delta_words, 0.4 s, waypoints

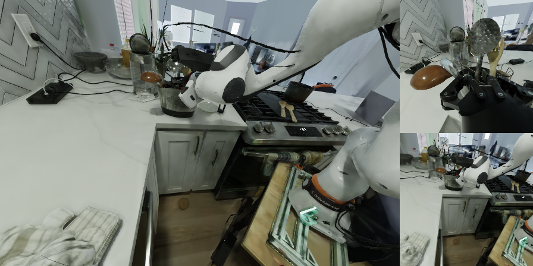R -70 189 602, -53 23 82, 85 9 52, 34. Camera 379, 10 63 77, 99 -16 0

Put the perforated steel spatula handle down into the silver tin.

R near 1 tipaway 0
